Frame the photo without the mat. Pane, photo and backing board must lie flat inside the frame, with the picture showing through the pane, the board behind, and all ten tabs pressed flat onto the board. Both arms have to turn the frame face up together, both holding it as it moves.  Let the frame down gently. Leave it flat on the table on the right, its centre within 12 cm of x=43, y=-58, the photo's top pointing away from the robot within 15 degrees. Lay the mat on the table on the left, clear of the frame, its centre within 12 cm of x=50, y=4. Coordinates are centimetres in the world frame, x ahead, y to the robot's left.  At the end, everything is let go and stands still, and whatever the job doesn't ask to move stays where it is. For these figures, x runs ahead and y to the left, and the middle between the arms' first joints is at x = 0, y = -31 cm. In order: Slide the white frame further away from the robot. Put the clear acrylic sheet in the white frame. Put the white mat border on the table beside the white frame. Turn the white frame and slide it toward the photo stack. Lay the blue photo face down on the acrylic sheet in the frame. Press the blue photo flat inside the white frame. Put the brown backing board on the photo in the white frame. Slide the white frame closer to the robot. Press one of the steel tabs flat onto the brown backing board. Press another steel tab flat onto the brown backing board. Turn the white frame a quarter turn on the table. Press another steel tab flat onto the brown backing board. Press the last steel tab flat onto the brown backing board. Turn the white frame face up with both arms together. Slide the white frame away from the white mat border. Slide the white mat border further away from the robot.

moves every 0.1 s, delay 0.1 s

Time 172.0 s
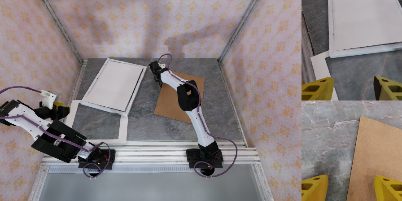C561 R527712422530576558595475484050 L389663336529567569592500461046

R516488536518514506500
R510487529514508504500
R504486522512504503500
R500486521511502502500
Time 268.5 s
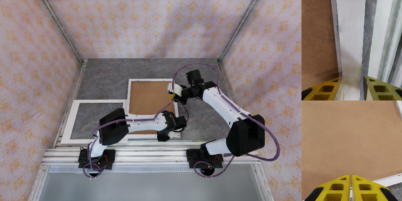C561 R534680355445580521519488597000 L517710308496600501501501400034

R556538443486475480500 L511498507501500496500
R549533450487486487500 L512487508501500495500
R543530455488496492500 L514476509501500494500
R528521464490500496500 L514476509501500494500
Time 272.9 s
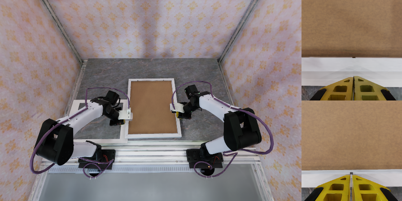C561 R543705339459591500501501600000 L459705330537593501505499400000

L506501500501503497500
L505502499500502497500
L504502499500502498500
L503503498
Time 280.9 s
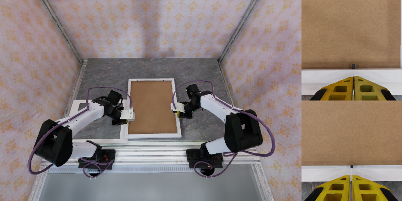C561 R544703339459591501500499600000 L463703331540592502502501400000

R500519498 L499520497499500500500
R501524495497500500500 L498525494497500501500
R501523495497500500500 L498522494497500501500
R500518496 L499517496
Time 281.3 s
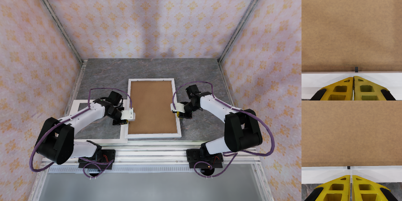C561 R544705340459591501500499600000 L463706331540592502502501400000

R499513498 L499512497
R499512497 L499511497
R499512497 L499511496
R500512496 L499512496
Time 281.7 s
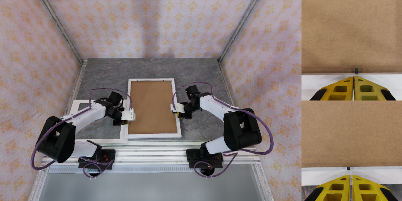C561 R544706340459591502500498600000 L463707331540592502502501400000

R500510496 L499510496
R499506498 L500506498
R499503499 L500506498
R499503498 L500506498
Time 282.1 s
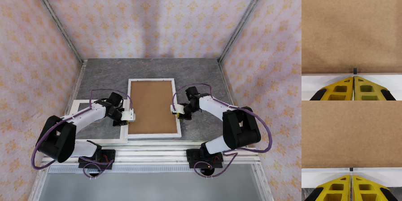C561 R544708339459591500500500600000 L463708331540592502502501400000

R499503498 L500506498
R500503498 L500506498
R500503497 L500506497
R500503497 L499506497
R500503497 L499506497
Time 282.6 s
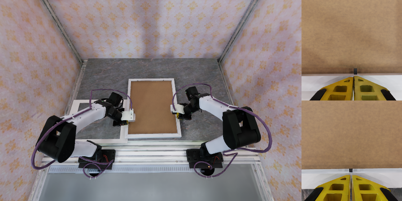C561 R544708339459591501500500600000 L463708331540592502502501400000

R501503497 L499506497
R501503497 L499506497
R501503497 L499506497
R500501497 L496508495
R498499497498501499500 L492509493
R494498498 L494509494
R491498500 L496509494
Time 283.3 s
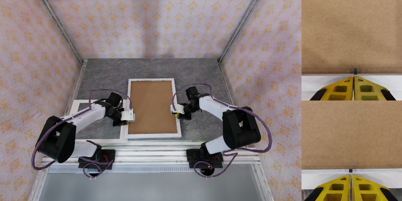C561 R544708339459591501501499600000 L463708331542591502503501400000

R487498500 L497509494499500503500
R484497501 L498509494499500503500
R484497500 L498509494499500503500
R482497500 L499509495498500503500
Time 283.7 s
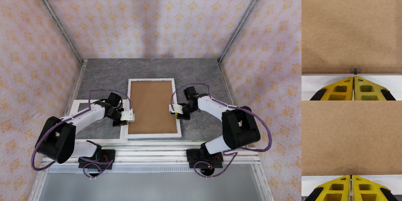C561 R542708339459591501500499600000 L463708331543590503503501400000

R486497500499500499500 L499509494498500504500
R490496499499499500500 L499509494498501504500
R502495500 L497509494498501504500
R512493502 L494509493498501504500
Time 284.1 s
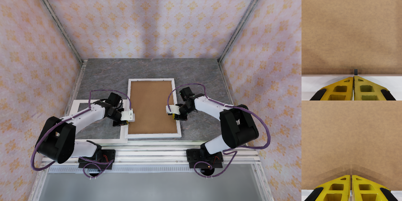C561 R538709338459591499498500600000 L464708331543590503503502400000

R511493504501502499500 L492509493498500504500
R509494505502502499500 L490509493498500504500
R510502501502502498500 L491510493498500504500
R512509498502502497500 L492510493498500504500
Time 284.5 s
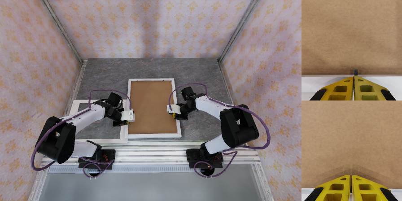C561 R538708339456590499499500600000 L464708331543590503503502400000

R510509497501502496500 L492510493498500504500
R511508495499502494500 L492509493498500504500
R512506495498502492500 L492510492498500504500
R511505495498502492500 L492510492498500504500
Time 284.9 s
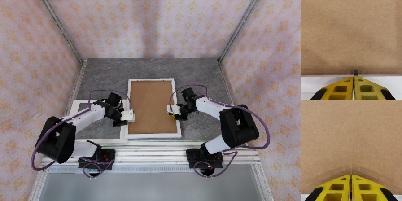C561 R537709339452588500498499600000 L464708331544590503503502400000

R510505495498502492500 L491510491497500504500
R508505495498502492500 L491510490496500505500
R510506492497502491500 L492505491496500505500
R512506490496502491500 L494499491495500506500
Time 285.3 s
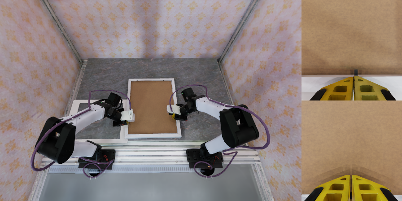C561 R537709339452588500498499600000 L464708331544590503503502400000

R513493491495501491500 L496493495496500505500
R515480493495500491500 L498488497496500505500
R524478497497502491500 L496486498498500504500
R530479503500503494500 L497485500
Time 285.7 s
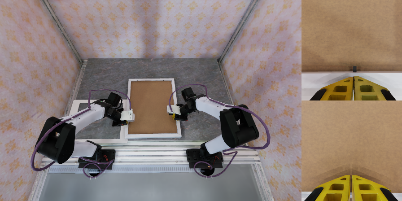C561 R538709338455589498498501600000 L463707331542591502503501400000

R524482504502502496500 L498487499
R514483504503500497500 L499487499
R505484502503498498500 L501487501
R502484503503499499500 L501488501
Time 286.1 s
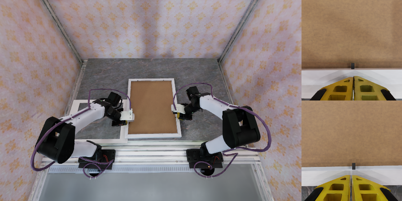C561 R545708338458591498501503600000 L462707330540592500503499400000

R501483504504499499500 L502487502
R500483504503499499500 L502487502
R501485504503500499500 L502489502
R501492502 L500493500
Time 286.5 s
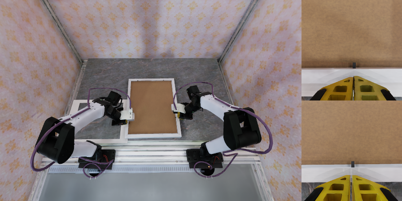C561 R545705339459591499501501600000 L462705331540592501503500400000

R501498498 L499497499
hold
hold
hold
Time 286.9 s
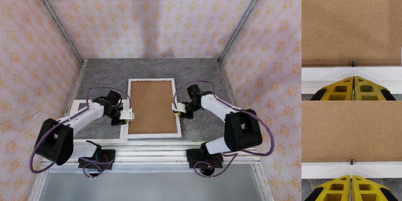C561 R546704339460591500501501600000 L462704330540592500503499400000

hold
R499499523500499500500 L501500524501501499500
R498498545 L500500546502503499500
R498502560 L500501565501502500500
R500510558499500500500 L499505568499501500500
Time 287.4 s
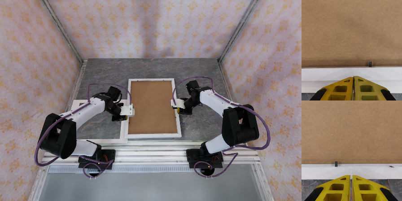C561 R544702348459591501500499600000 L462702340540592503502502400000

R503512532 L500509561
R503510513 L499512555497500499500
R503508500 L499513530496500499500
R503507499 L499512509495500499500
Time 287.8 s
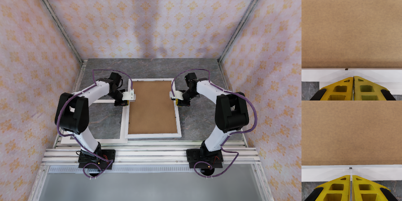C561 R544703359459591502500498600000 L462702363539592506503505400000

R503507499 L500510495494500499500
R503507500 L501510494495500499500
R502507500 L501510495495500499500
R501505500 L501510496495500498500
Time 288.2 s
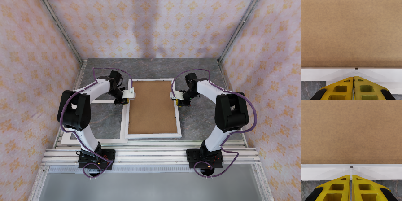C561 R544703359460592501500499600000 L462703364539592505503505400000

R500502500 L501509496496500498500
L501505497497500498500
L502501498
L502501498
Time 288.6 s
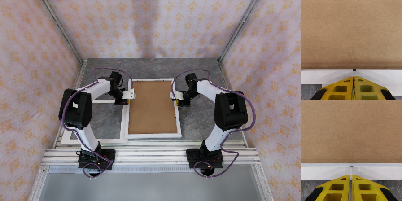C561 R545704359460592500500500600000 L462705364539592503503502400000

L501501498
L500501498
L500501499
L499502499
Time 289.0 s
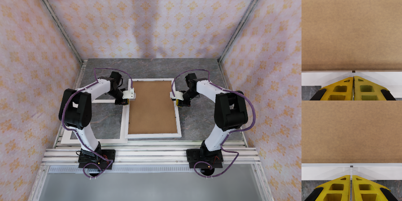C561 R545704359460592500500500600000 L462705364541591502502501400000

L499502499
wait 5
R498503501 L500503500
R496505501501500500500 L501506501
R496506502 L501506502
R496505503 L501505503501500500500
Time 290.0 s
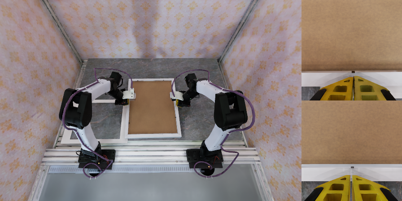C561 R545705359460591499500501600000 L462706363540591501503500400000

R498510502 L501508502
R498515501 L501512501
R498513500 L501511501
R498511499 L501508503
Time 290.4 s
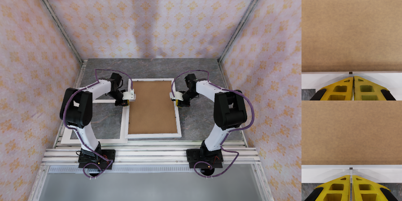C561 R545707359460591499500501600000 L462708363540591500503499400000

R498507501 L502506503
R498506501 L502507502
R498506500 L502507502
R498506499 L502507502
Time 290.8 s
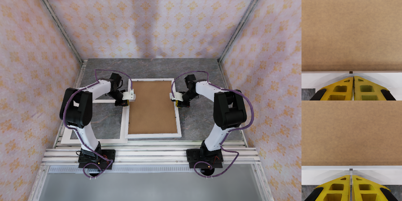C561 R545708359460591500500500600000 L462708363541591501503499400000

R498505499 L501506502
R499503500 L500506503
R500503499 L500507503
R501503498 L500507502
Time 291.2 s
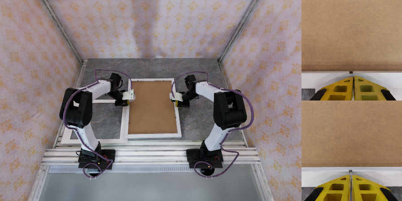C561 R544708360459591500500499600000 L462708363541591501503499400000

R501503497 L500506502
R501503497 L500506503
R501503497 L500507503
R501503497 L500506503
R501503497 L500507503
R501503497 L500507503
R500501497498501499500 L501503502501500502500
R499499497 L502500502501499502500
R494499498 L507500503
R489498500499502499500 L512500504
R485498500 L516499505
R481498500 L520499505
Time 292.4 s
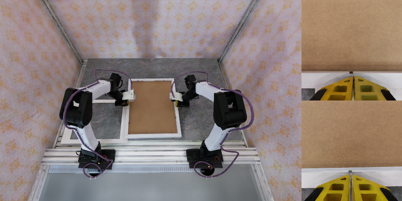C561 R544708360459591501502500600000 L462708363541591501504499400000

R478497499 L524499505
R476497498 L526498504
R481497498500497501500 L522498504502501499500
R488497499500497501500 L516498504502502499500
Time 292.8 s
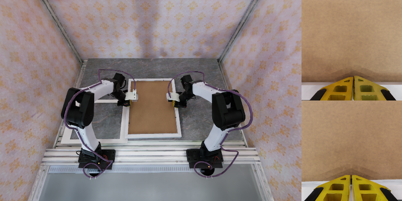C561 R539708359460592501501500600000 L466708362539592501503499400000

R502497501 L503498506
R513495503 L491497506
R511495505501500501500 L492497508503499498500
R509495506502500501500 L495498509503499498500
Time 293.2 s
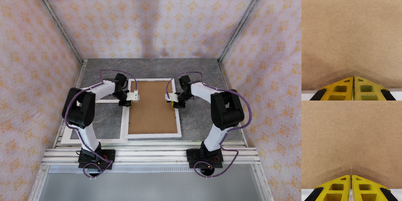C561 R538708359459591499499500600000 L467708362539592500502500400000

R509504503 L497506504503499499500
R510513499 L498515500
R509513498501500498500 L498514498501500500500
R509510496499500496500 L499514495
